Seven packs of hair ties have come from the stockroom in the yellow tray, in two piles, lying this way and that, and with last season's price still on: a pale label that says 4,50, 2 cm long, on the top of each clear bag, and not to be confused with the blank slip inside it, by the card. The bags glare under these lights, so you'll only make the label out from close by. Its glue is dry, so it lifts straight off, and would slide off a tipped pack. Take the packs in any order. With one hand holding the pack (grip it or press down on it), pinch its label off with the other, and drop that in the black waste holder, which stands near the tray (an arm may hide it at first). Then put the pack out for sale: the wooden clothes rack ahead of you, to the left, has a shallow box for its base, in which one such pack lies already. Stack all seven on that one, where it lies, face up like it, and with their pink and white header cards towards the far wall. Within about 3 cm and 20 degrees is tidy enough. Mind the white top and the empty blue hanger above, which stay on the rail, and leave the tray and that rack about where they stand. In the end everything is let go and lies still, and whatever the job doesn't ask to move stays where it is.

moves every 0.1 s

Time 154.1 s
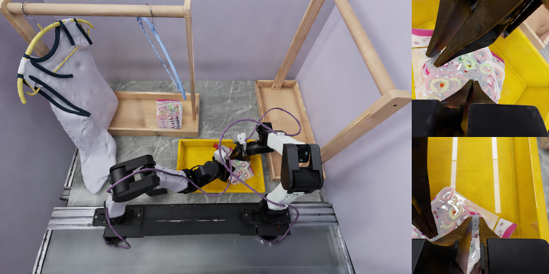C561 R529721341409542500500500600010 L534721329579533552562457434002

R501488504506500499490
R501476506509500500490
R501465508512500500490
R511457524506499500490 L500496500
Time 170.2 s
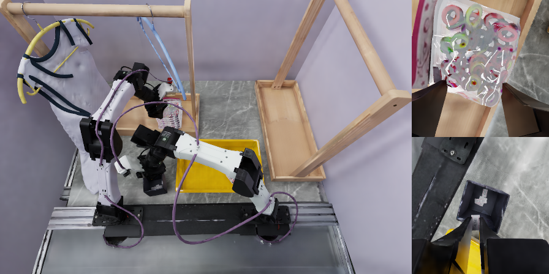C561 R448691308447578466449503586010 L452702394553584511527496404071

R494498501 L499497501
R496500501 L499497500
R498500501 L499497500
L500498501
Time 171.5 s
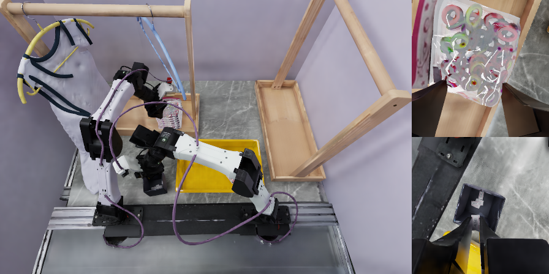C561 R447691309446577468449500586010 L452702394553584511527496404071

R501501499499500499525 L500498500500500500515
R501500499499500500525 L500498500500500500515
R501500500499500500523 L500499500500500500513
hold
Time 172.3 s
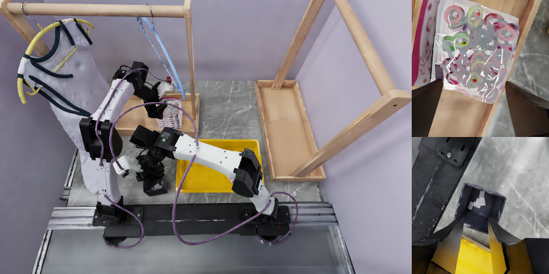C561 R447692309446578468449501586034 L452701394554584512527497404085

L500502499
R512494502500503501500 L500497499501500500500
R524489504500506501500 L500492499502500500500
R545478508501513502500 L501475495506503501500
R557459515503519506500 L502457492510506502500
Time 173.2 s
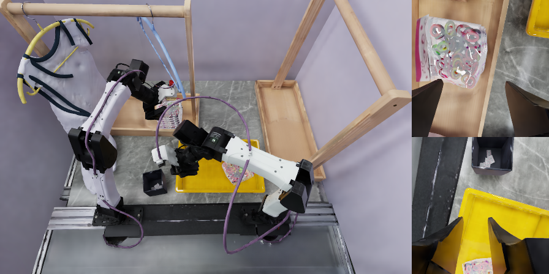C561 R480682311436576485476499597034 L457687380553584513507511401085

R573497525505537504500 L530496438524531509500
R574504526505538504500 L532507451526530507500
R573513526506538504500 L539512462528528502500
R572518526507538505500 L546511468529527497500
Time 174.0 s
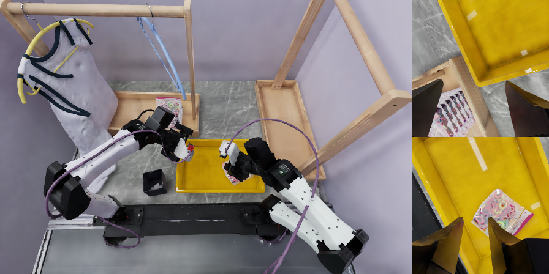C561 R527696318440571537546493589034 L484695344564577509455546423085

R558546523508532502500 L574507481518515480500
R552550520508528501500 L577504480515513478500
R534546516506520500500 L580503480511510478500
R519539513504513499500 L582509479508508479500
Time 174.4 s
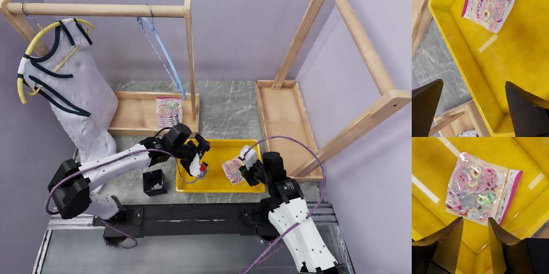C561 R544714321454570555571492570034 L505699334577564504452562438085

R506523510502505499500 L577518480504506482500
R503512510500503498500 L571521482503503484500
R503502510501503498500 L552521490503500487500
R502501509500503498500 L537520497503498489500
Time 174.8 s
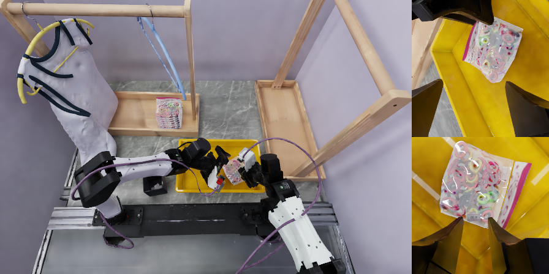C561 R544720321455572553571493570034 L525708326583556496452567443085

R503499508501503498500 L520515504502496492500
R503498508502503498500 L510514506501495496500
R503497508502503499500 L504510505501495497500
R503497508503503499500 L502508504501496498500
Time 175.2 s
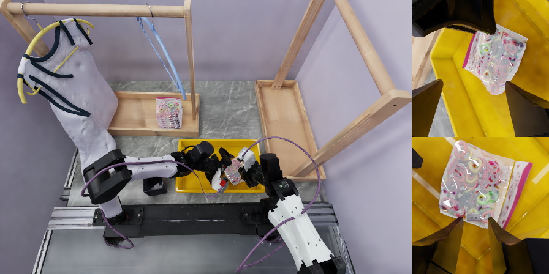C561 R544721321455572552571494570034 L528711326585553496455568443085

R503497508503503499500 L501506503501496499500
R503497507503503499500 L501507502501496499500
R503497506502503499500 L500508502501496499500
R503498504501503499500 L500508502501496500500
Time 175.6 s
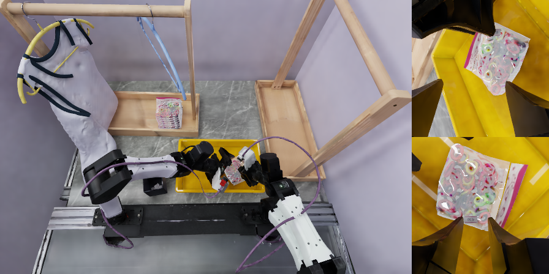C561 R544720322456571555572492569034 L528711326585552497456569442085

R502499503 L500507503501496500500
R501499502 L500504502
hold
hold
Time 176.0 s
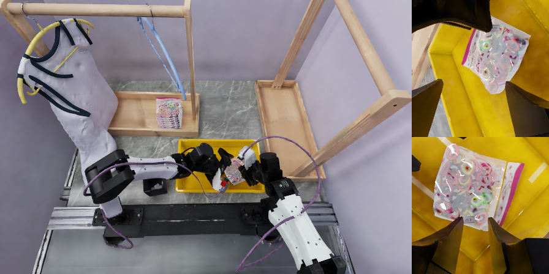C561 R545720323457572555573492567034 L528713327585552501458569441085

hold
hold
hold
hold
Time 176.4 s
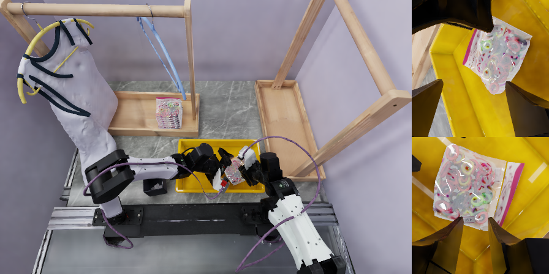C561 R545720323457572555573492567034 L528712327586552501458570442085

R495502500497499500500 L505502506501501498460
R490506501494499499500 L509505512502501495460
R491510499492499498500 L509509512502501496460
R495510499493500498500 L506509508501502498460
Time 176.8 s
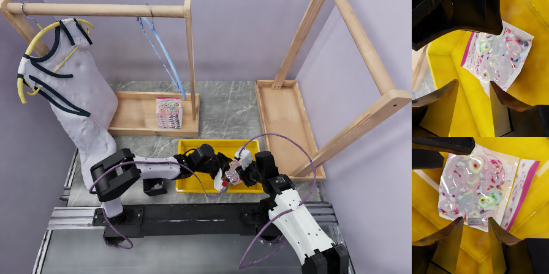C561 R543724321458577548572497570034 L530716328586551501459570442035

R499502503 L503507505500502499464
R500497504 L502505504500502499479
R499495504 L502504503
R499495503 L501508503500502501500
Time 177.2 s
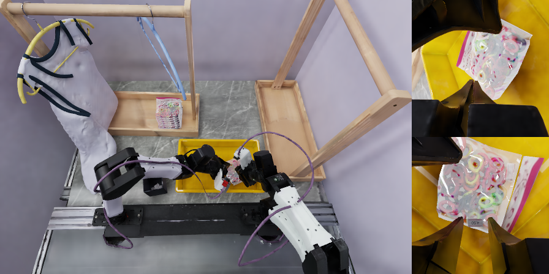C561 R543725322459578547573497569034 L530719329586552501459570441002

R500495503 L500508502
R500495503 L500508502499502501500
R499496503 L500508502
R499496502 L500508502499502501500
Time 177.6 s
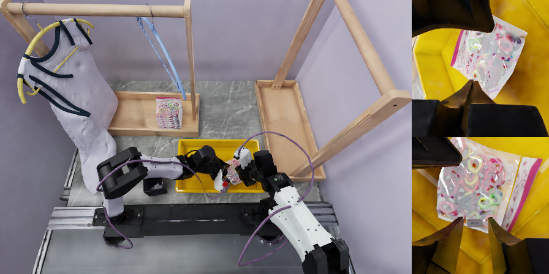C561 R543725322459578547573497569034 L530721329585553501457568441002

R500497502 L499508502
R500498501 L500507502499502501500
L500504502
L500502502
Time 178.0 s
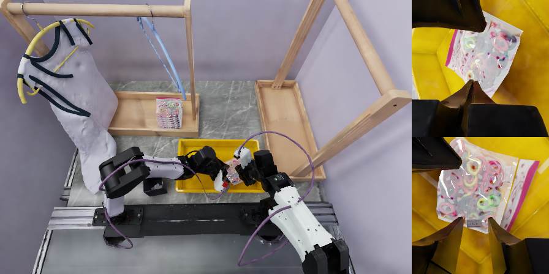C561 R543724322459577548573497569034 L529723329584554500456567440002

L500500502
L500499502
L500499502
L500499502
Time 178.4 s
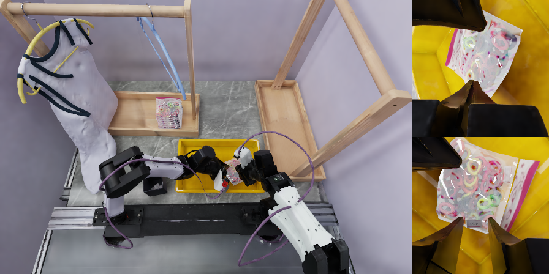C561 R543724322459577548573497569034 L529723329584554500456567440002

hold
hold
hold
hold
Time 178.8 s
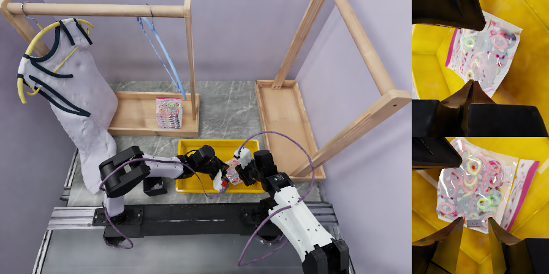C561 R543724322459577548573497569034 L529724329584554498456567441002

hold
hold
L502499501
L502498501
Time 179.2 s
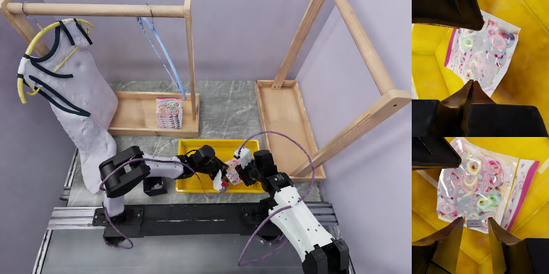C561 R543724322459577548573497569034 L529724329584555498455567441002

L502498502
L501498501
L501498501
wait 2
R501503498497500499500 L500502502
R501506497495500499500 L499505503500499501500
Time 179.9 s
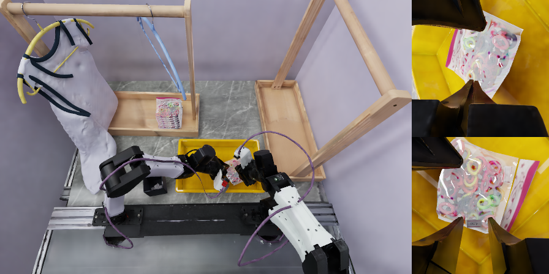C561 R543724322459578548573497569034 L529724329584554498455567441002

R501508496494500498500 L498507503
R501509495494499498500 L498508502500499502500
R501506497496500499500 L499505502
R501503499 L499503502
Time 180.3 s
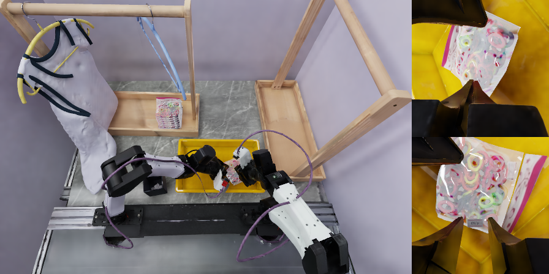C561 R543726321460580544573499569034 L529725329583555498455566440002

R500503498 L499503502
R500503498 L499503501
R500503498 L499503501
R500503498 L499503501
R500503498 L499502501
R500502498 L499502501
R501502498 L499502501
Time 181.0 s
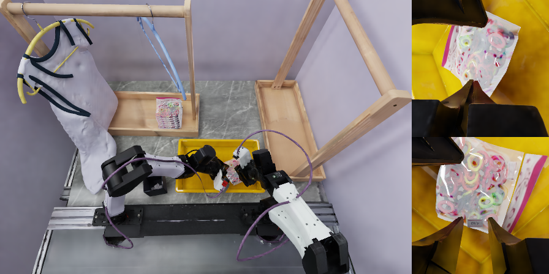C561 R543726322460580544573499569034 L529725329583555498455566440002

R501502498 L499502501
R501502498 L499502501
R500502498 L499502501
R500502498 L499502500
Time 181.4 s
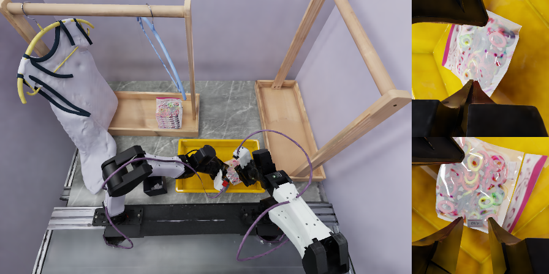C561 R543726322460580544573499569034 L529725330583556499455566441002

R500502498
R501502498
R501502498
R501502498
R500500499500500500476 L499501500
R500498500502501501476 L500501500
R501499499501501500482
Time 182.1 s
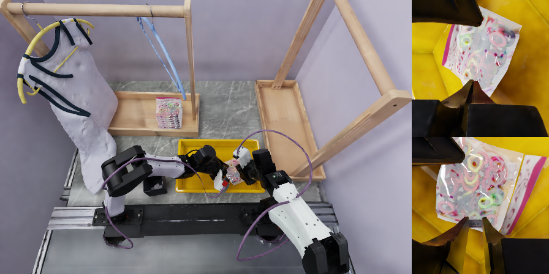C561 R543726322460580544573499569019 L529726330583556499455567441002

R501500499501501500492
R501501498500501500492
R501501498500501500492
R502501499
R501501499
R501501499
